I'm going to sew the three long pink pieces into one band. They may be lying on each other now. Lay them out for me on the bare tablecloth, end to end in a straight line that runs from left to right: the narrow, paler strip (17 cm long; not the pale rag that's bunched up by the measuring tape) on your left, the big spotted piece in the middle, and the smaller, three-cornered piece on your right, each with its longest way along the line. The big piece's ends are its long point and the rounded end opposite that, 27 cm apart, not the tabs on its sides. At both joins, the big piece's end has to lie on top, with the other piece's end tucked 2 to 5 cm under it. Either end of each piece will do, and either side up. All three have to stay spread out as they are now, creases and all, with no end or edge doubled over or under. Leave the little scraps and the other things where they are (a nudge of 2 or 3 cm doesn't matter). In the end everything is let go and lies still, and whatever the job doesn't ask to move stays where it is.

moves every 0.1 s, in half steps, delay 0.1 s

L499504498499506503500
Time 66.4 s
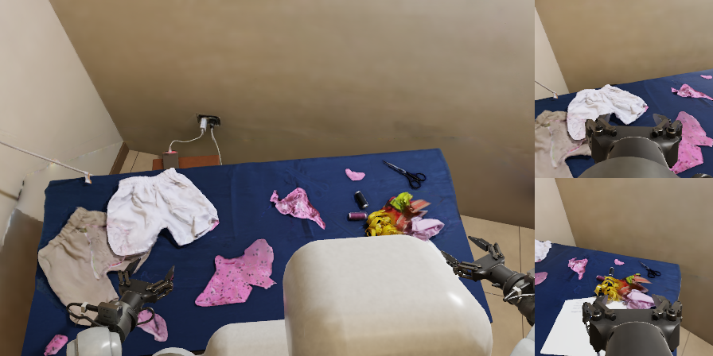C564 R617774334462558572590505543090e592753210 L426770325517558580598500479089e432729180

L500508496497512504500
L494520489493522508492
L491526487492530511492e413446511
L487528484491532512491e407440517
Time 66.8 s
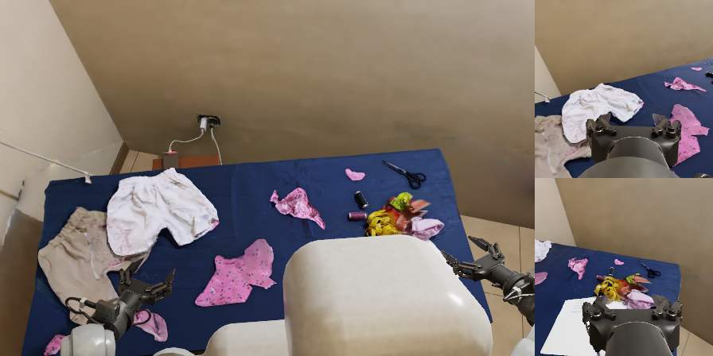C564 R617774334462558572590505543090e592753210 L426772324526561575593504464083e423725181

L490532481489534513495
L489530483492534514493
L489530483491534512495
L490530485491534512493
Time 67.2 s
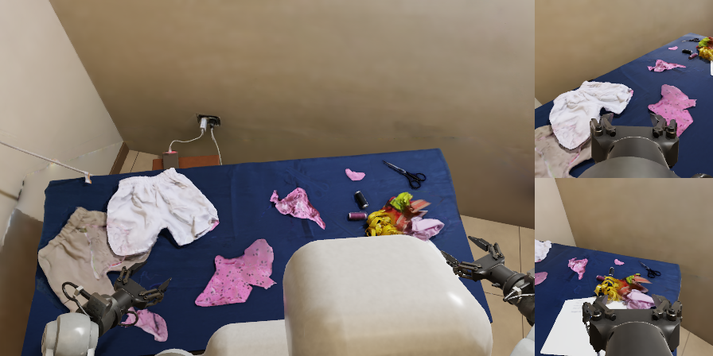C564 R617774334462558572590505543090e592753210 L426778320538569562580508441075e407715187

L488528486492534514495
L490530485491534512493
L490530485491534512495
L489530483491534512493
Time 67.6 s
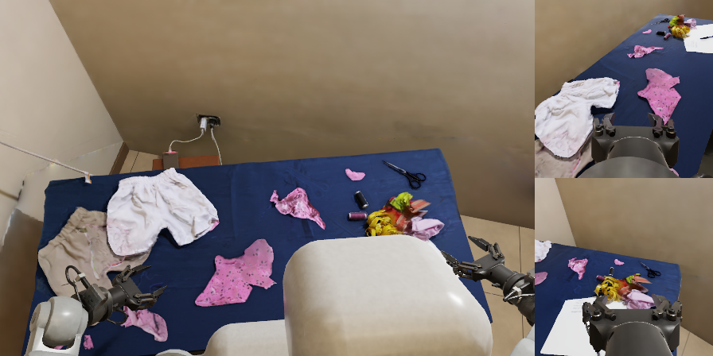C564 R617774334462558572590505543090e592753210 L424784317546576547561511422068e395709196

L490530482491534512495
L491530484491534512493
L493530483491534512495
L491528484491534512493
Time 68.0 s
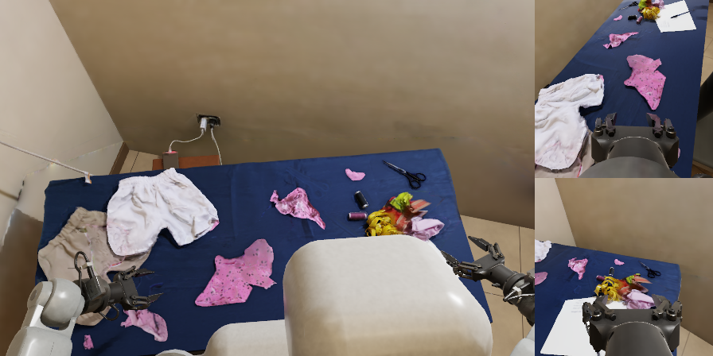C564 R617774334462558572590505543090e592753210 L423789314549582530539510408060e385704206

L493528483491534512495
L491528484491534512493
L492528481491534512495
L490530482491534512493
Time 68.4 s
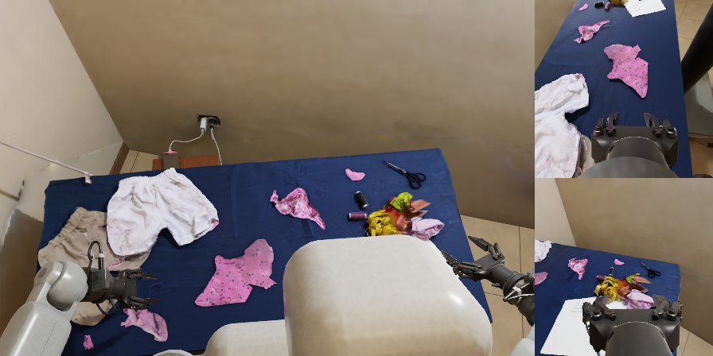C564 R617774334462558572590505543090e592753210 L421795310546588512513507401052e378698219

L493530483491536512495
L492528481491536512493
L492528481491534512495
L490528482491534512493
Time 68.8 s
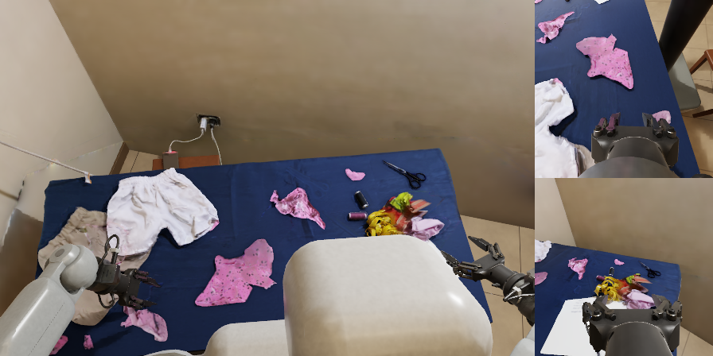C564 R617774334462558572590505543090e592753210 L420800307540592495487501401045e373690234

L490528482492534514495
L490530481492532511495
L492532477491530509500
L488532474495518507500
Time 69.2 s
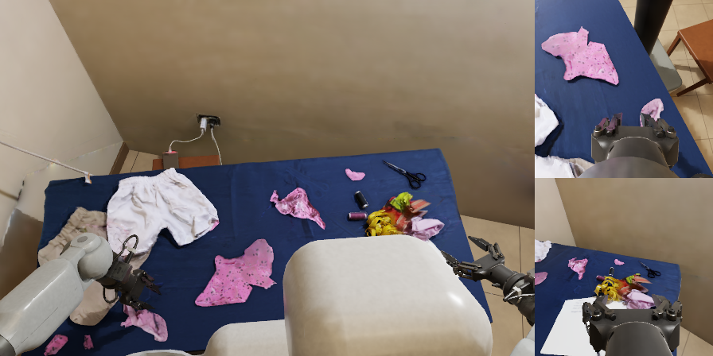C564 R617774334462558572590505543090e592753210 L418806304529594482464493407039e371684247

L490528473497508504500
L491524475
L493518483
L493514488498502501500
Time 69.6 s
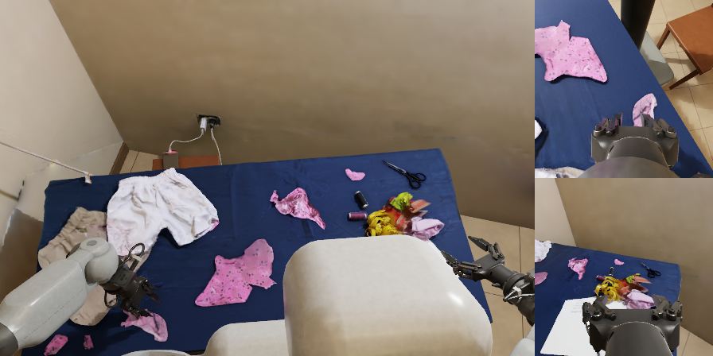C564 R617774334462558572590505543090e592753210 L416811300527594480461492408039e371683251

L497508490
L496508493
L496508493
L497510490
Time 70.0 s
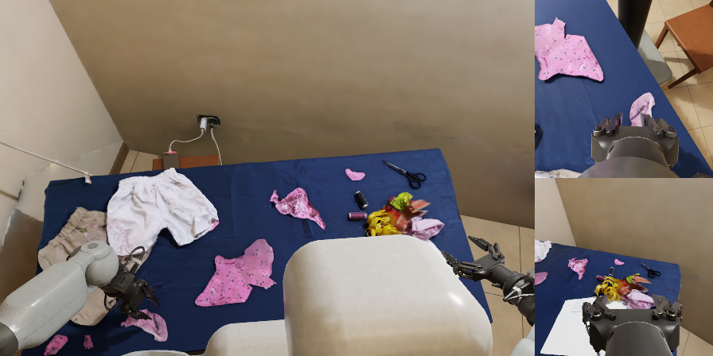C564 R617774334462558572590505543090e592753210 L416812298526594479460491409039e371683251

L497510490
L494510489
L496506493
L498504496
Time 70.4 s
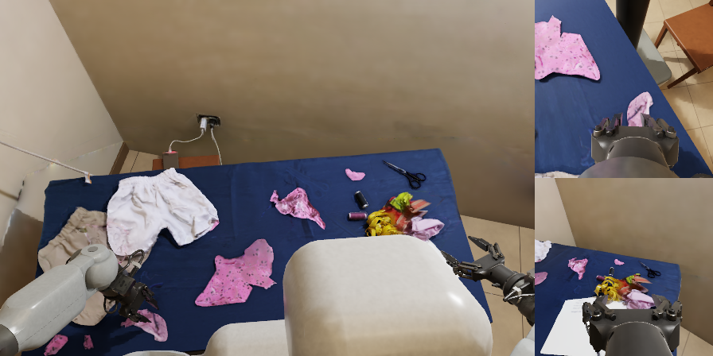C564 R617774334462558572590505543090e592753210 L415814297526594479460491409039e371683251

hold
hold
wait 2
L501504502
L502508504
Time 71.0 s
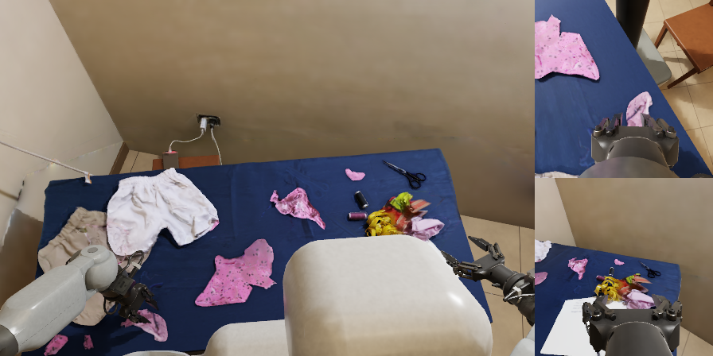C564 R617774334462558572590505543090e592753210 L415814297526594479460491409039e371683252

L502510504
L501506502
L501506502
L502508504
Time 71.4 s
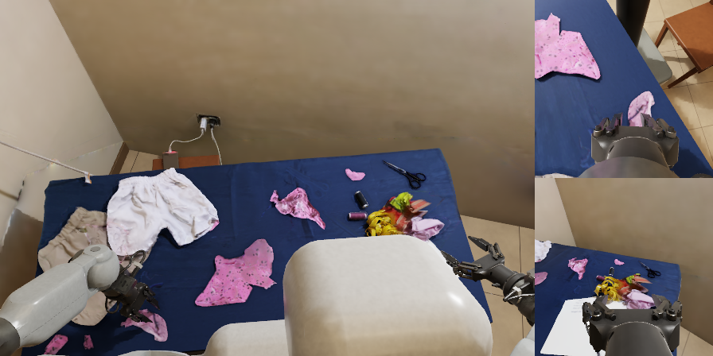C564 R617774334462558572590505543090e592753210 L416816297526594479460491409039e371682255

L502510504
L501506502
L500508500
L500510500
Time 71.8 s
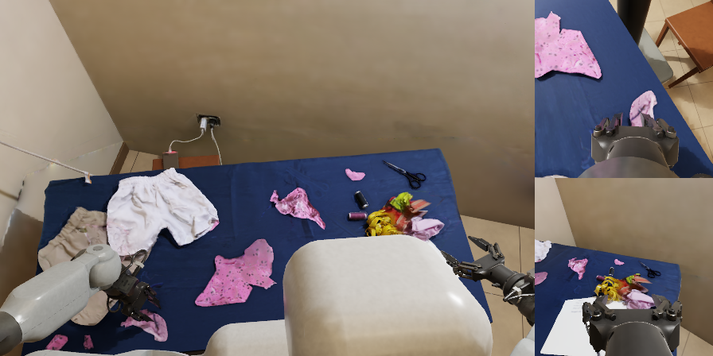C564 R617774334462558572590505543090e592753210 L416817298527594479460491409039e372682258

L499512498
L499512498
L499510498
L500510500
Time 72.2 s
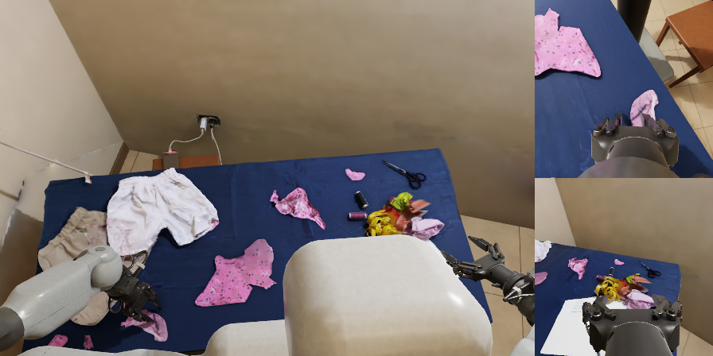C564 R617774334462558572590505543090e592753210 L416820298526594479460491409039e372682260

L500512500
L500500500
L500500500500500500500
hold
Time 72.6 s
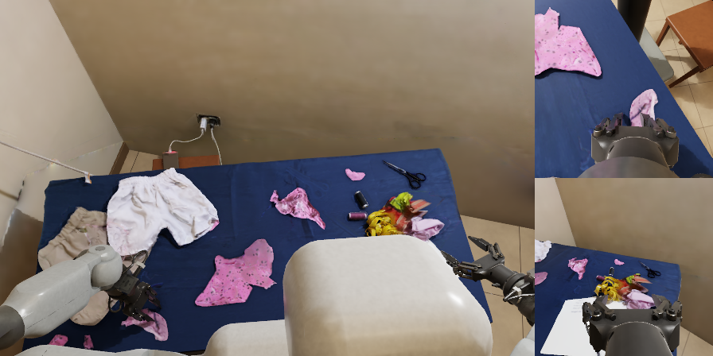C564 R617774334462558572590505543090e592753210 L416820298526594479460491409037e372682261

hold
hold
L500502500
L500502500500500500463
L500502500500500500463
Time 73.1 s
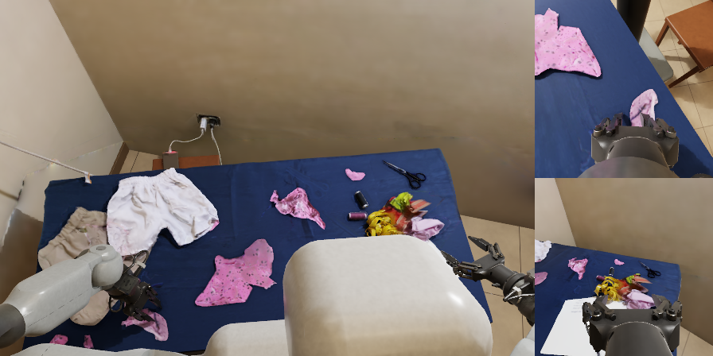C564 R617774334462558572590505543090e592753210 L416820298526594478459491409026e372682261

L501500502500500500475
L496502497500500500492
L496502497500500500492
L497502499500500500492
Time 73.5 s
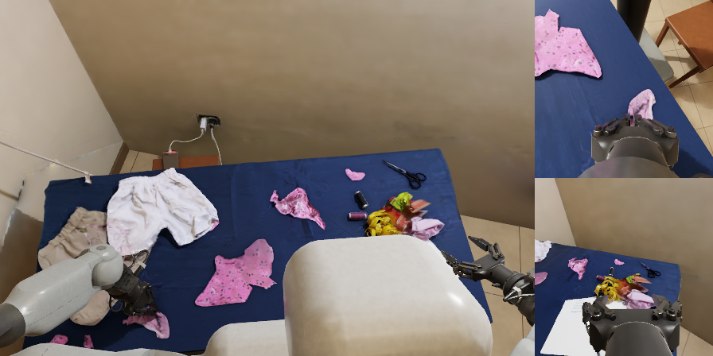C564 R617774334462558572590505543090e592753210 L416820298527594479459491409009e372682261

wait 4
L501496502500498500492
L502492504500496500492
L511490517500486500492
L523488531500478500492
L527490542502472499492
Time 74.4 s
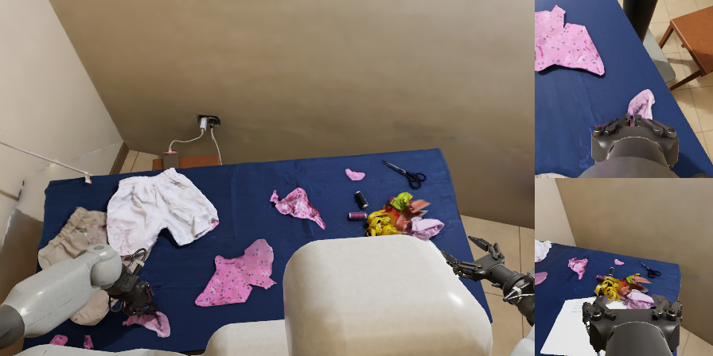C564 R617774334462558572590505543090e592753210 L417819301528594481469490406009e372682261

L527494545502468499492
L518496545502466499492
L514496547502466499492
L507498530502480499492
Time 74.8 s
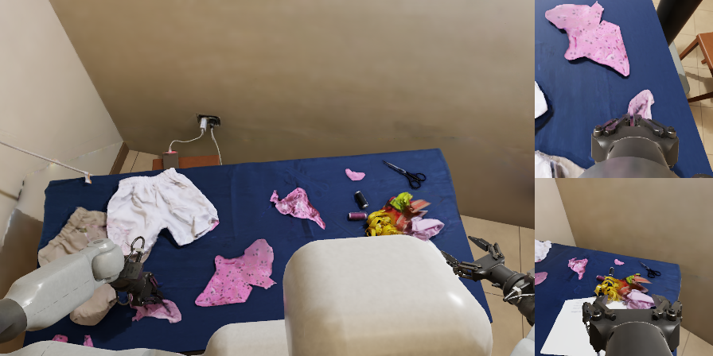C564 R617774334462558572590505543090e592753210 L421819309532594489494490401009e372682263

L507496526502482499492
L509496529502476499492
L507496530502480499492
L506496524502482499492
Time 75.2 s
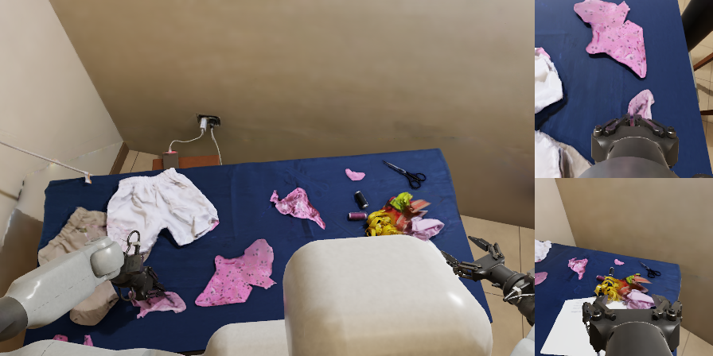C564 R617774334462558572590505543090e592753210 L421819313533594493508490401009e372682264

L505496522502484499492
L505496518502486499492
L505496518502488499492
L507496517501490497492
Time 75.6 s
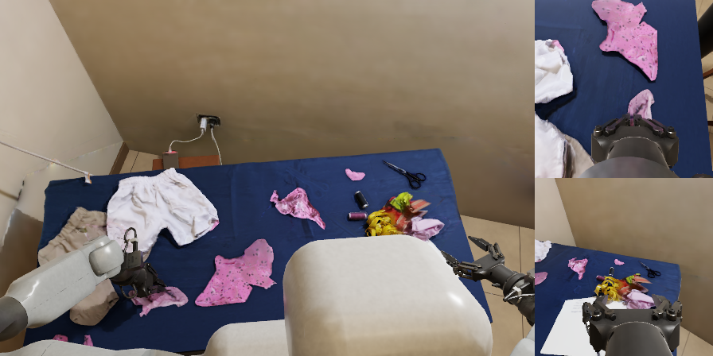C564 R617774334462558572590505543090e592753210 L421819316533594497518491402009e372682264

L507496517502488499492
L505496518502488499492
L508496511501492497492
L505496509
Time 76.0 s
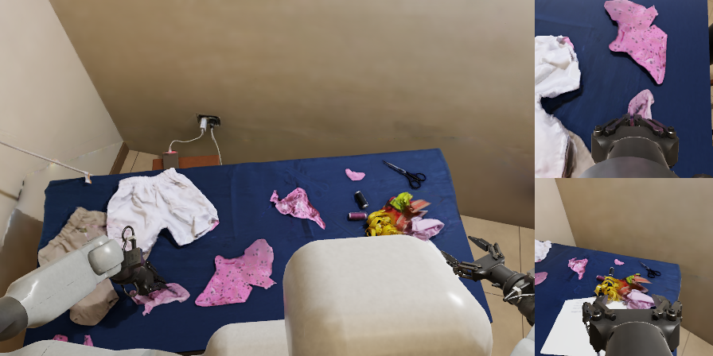C564 R617774334462558572590505543090e592753210 L421819318534594500525491404009e372683264

L504496507
L506496506
L506496506
L506496506
L505496504
L504498503
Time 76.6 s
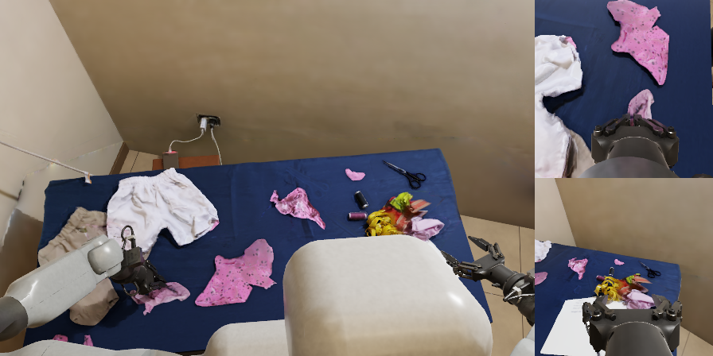C564 R617774334462558572590505543090e592753210 L422819319534594500526491404009e372683264

L503498501
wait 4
L500500500500500500517
L500500500500500500517
L500500500500500500514
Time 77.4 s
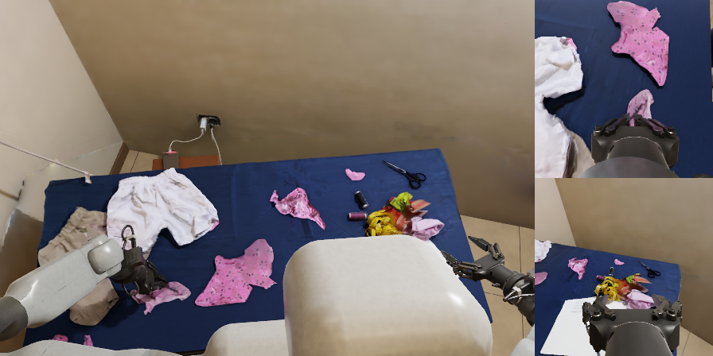C564 R617774334462558572590505543090e592753210 L422818319534594500526491404021e372683264

hold
hold
hold
hold
L500498500500500500514
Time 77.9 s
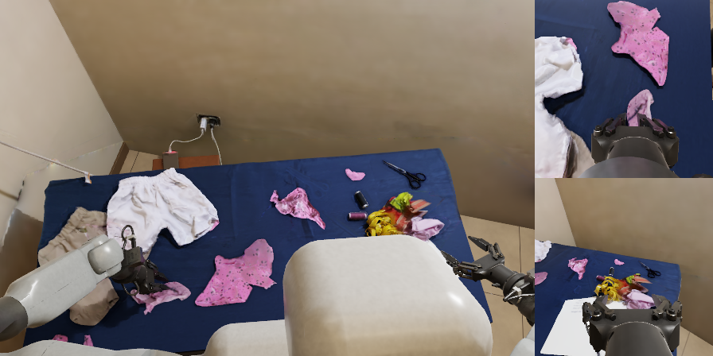C564 R617774334462558572590505543090e592753210 L422818319534594500526491404024e372683263

L500494500500500500514
L500476500500500500509
L500460500
L510460501502492499500
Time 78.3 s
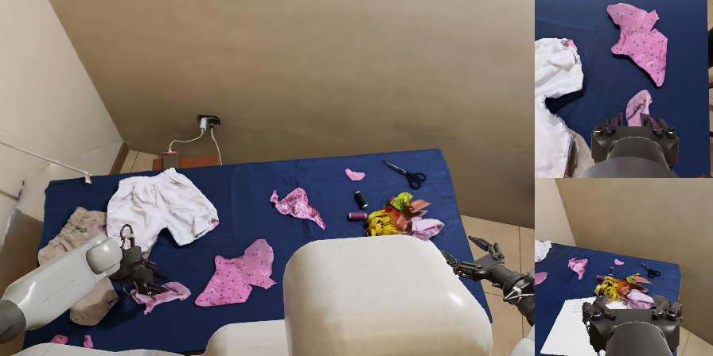C564 R617774334462558572590505543090e592753210 L422814319534594500526491404037e372683260

L521466500502484499500
L533480494501474497500
L541492496502466499500
L542500489501464497500
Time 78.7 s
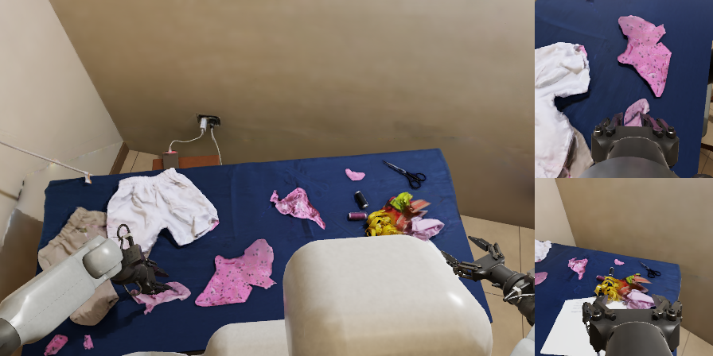C564 R617774334462558572590505543090e592753210 L427810319533594508544492411037e371684252

L545500487501466497500
L541500487501464497500
L542500486501464497500
L542502484499466498500
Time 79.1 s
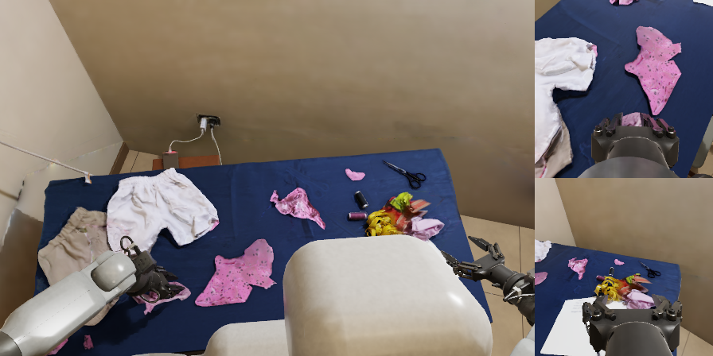C564 R617774334462558572590505543090e592753210 L435810318531593519567493426037e371685248

L545504482499468498500
L543510483499480498500
L538512482499492498500
L527512487
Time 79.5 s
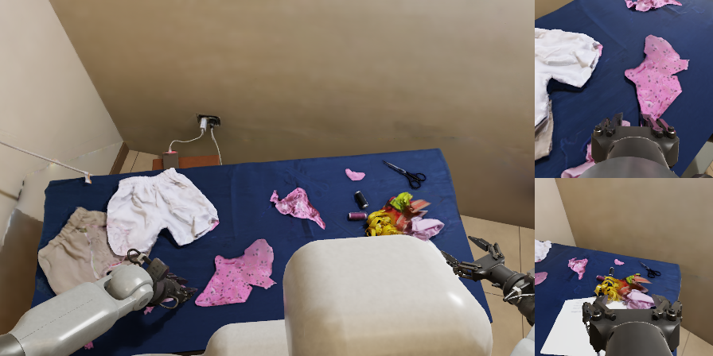C564 R617774334462558572590505543090e592753210 L443811316528593524578492438037e371685251

L521512489497496499500
L516510491
L513508491
L511508492
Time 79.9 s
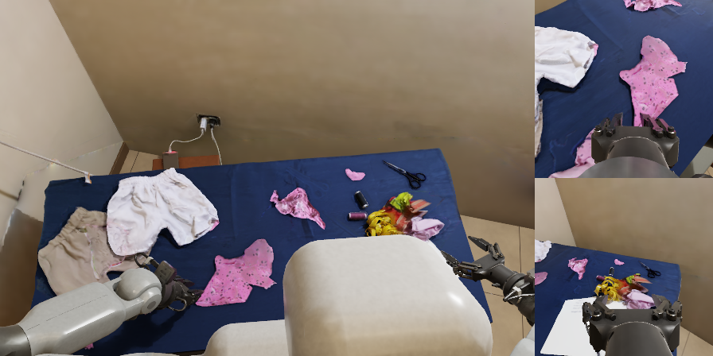C564 R617774334462558572590505543090e592753210 L446812315528593524579492439037e371685256

L510508493
L510508493e504492528
L510508493e503490530
L506506494
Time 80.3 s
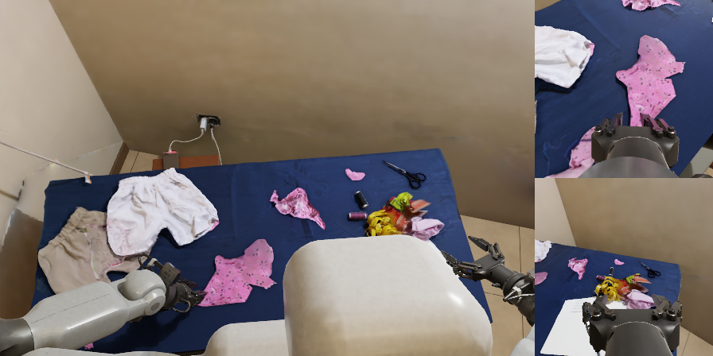C564 R617774334462558572590505543090e592753210 L448813315529593524579491439037e372684259

L503502496
hold
L500502496
L498502496
L498502496
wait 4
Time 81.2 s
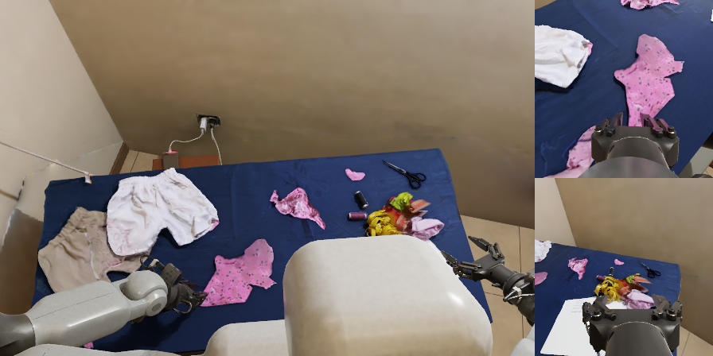C564 R617774334462558572590505543090e592753210 L448814314528593524579491439037e372684261

L497504499
L497510499
L497510499
L495510498
L496510500501498502500
L496508500
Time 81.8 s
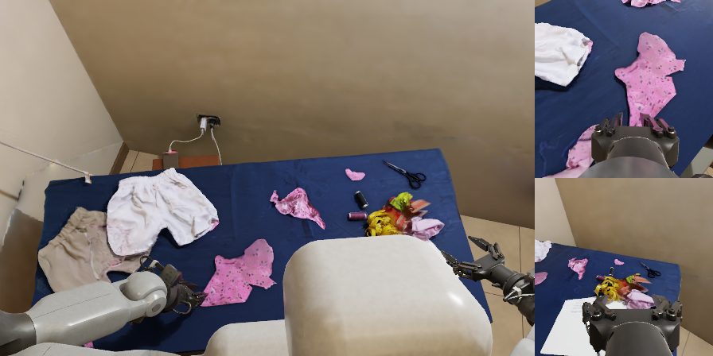C564 R617774334462558572590505543090e592753210 L448816314528593524580492440038e372684262

L497508499
L496512500
L496510497
L497508499
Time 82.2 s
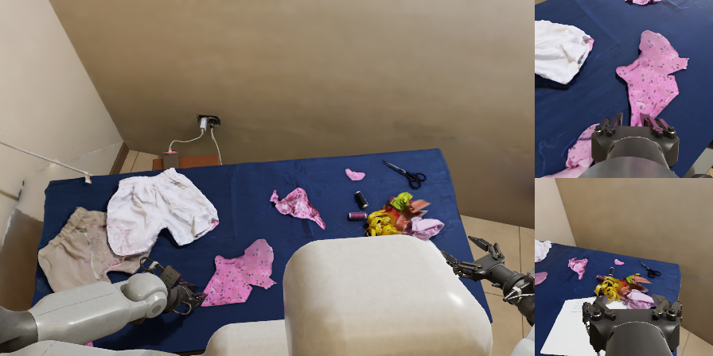C564 R617774334462558572590505543090e592753210 L447817314528593524580492440038e372684264

L500510500e504494520
L498510501e503496523
L496510500
L496510502
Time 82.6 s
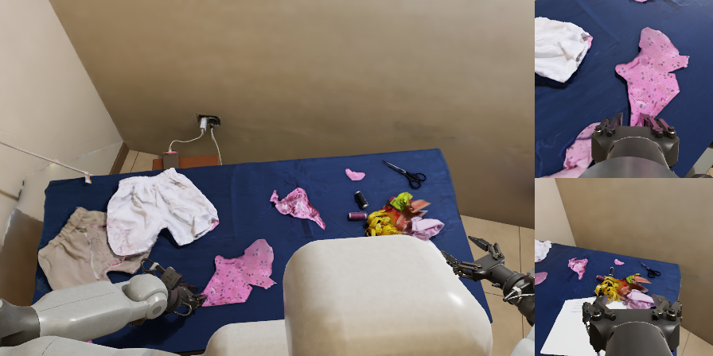C564 R617774334462558572590505543090e592753210 L447819314528593524580492440038e373683267

L498512501
L500500500
L500500500500500500500
hold
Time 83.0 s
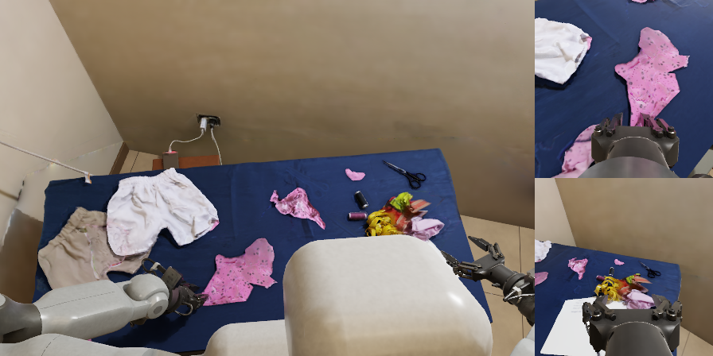C564 R617774334462558572590505543090e592753210 L448819314528593525580492440038e373684268

hold
hold
L500504500
L500504500500500500462
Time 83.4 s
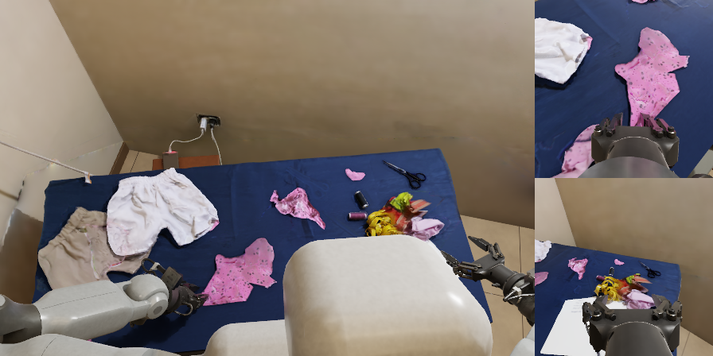C564 R617774334462558572590505543090e592753210 L448819314529593525579492440038e373684268

L497502499500500500462
L496502502500500500474
L496502502500500500478
L498500501501500502478
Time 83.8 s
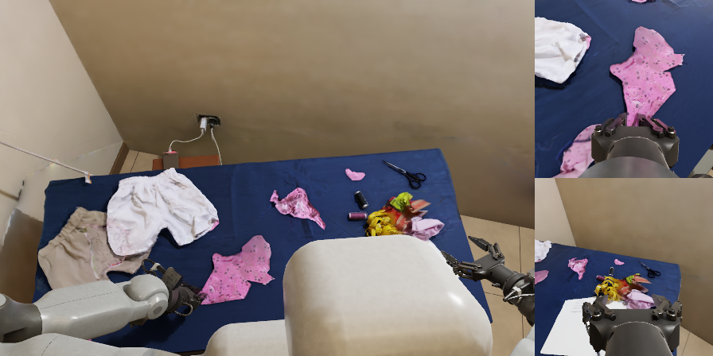C564 R617774334462558572590505543090e592753210 L448820314529593524579491440022e373684268

L498500501501500502478
hold
hold
hold
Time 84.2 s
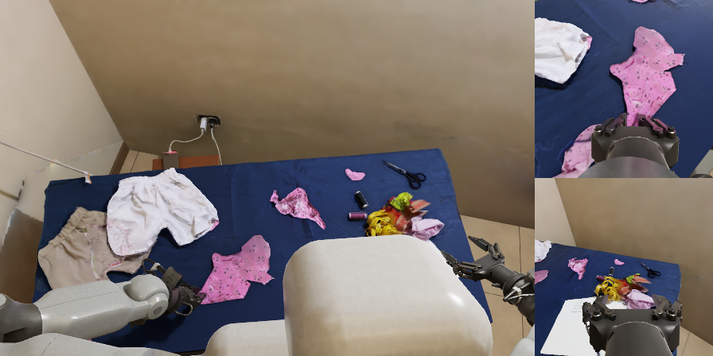C564 R617774334462558572590505543090e592753210 L448820314528593525579492440022e373684267

hold
L500494500
L500486500
L498468501
L499456503
L484462513501504497490
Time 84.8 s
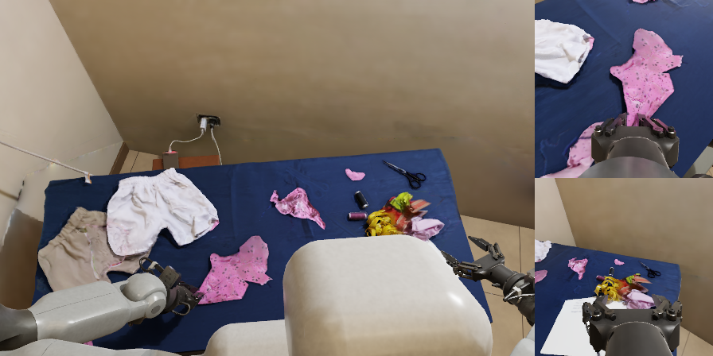C564 R617774334462558572590505543090e592753210 L446815314527593524579492440022e372683262

L470474521501508497490
L455488527502508499490
L459496525502508499490
L463498520
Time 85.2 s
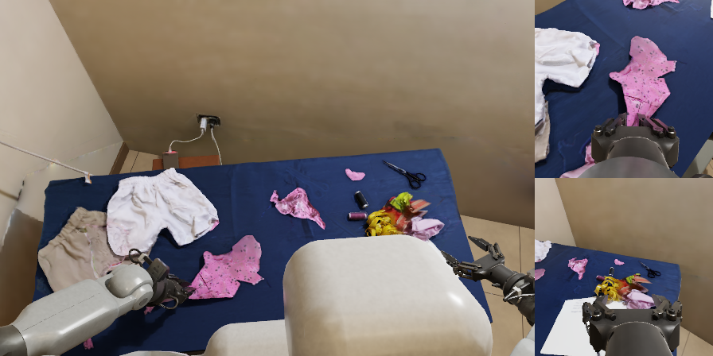C564 R617774334462558572590505543090e592753210 L439812317530593522575491434022e371683253

L476498515500502500490
L483504511500502500490e500492509
L487506509502504499490
L486506508
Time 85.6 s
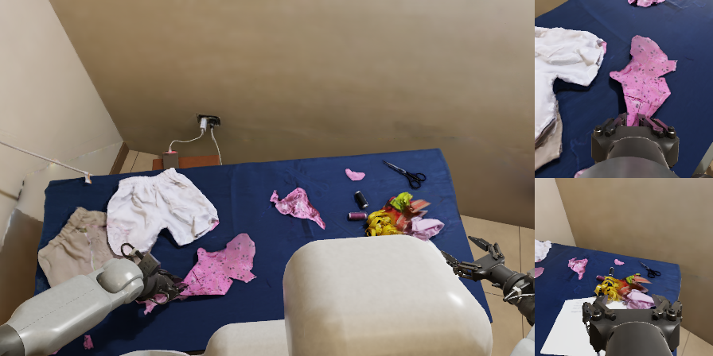C564 R617774334462558572590505543090e592753210 L435813319531593521573491433022e371683253

L490506507
L492504507500502500490
L496506502
L499510503
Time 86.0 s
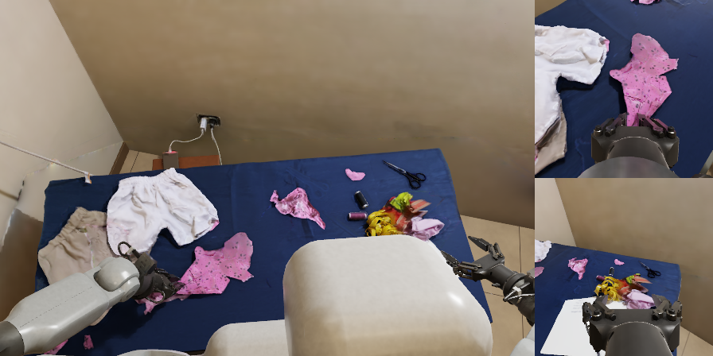C564 R617774334462558572590505543090e592753210 L433814320531593521573492432022e371682255

L503510501e504488528
L503506501e502490520
hold
hold
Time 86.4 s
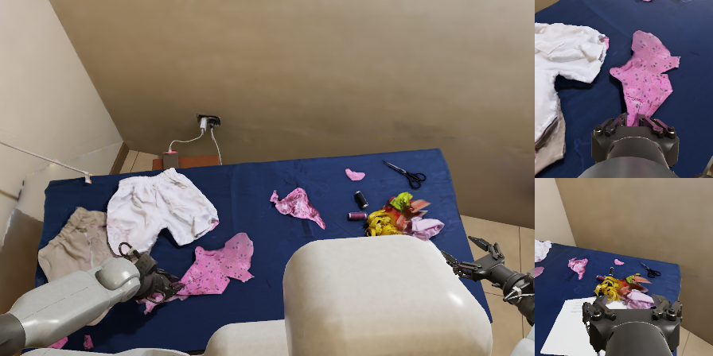C564 R617774334462558572590505543090e592753210 L433816320530593521573491432022e372681258

L502498504
L502498504
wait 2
L501498502502500499514
hold
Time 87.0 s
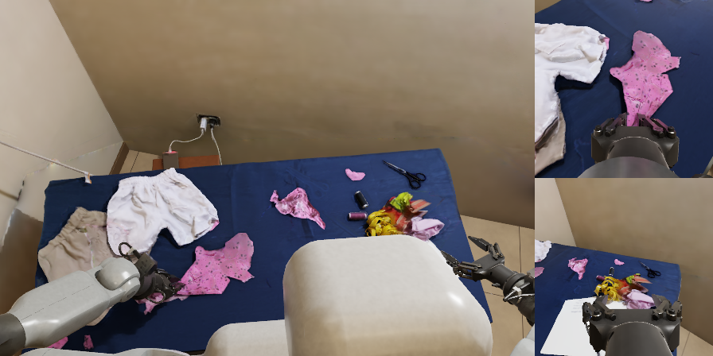C564 R617774334462558572590505543090e592753210 L433816320531593521573492432023e372681258

hold
L502500499500502500493
L502500499500502500490
L502500499500500500493
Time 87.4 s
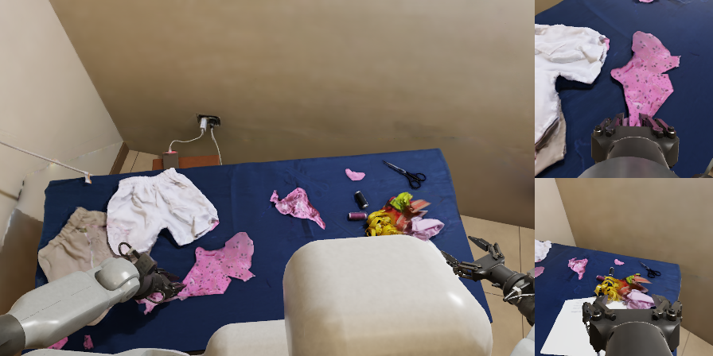C564 R617774334462558572590505543090e592753210 L433816320531593521572492432027e372681258

hold
hold
hold
hold
L499498498500500500512
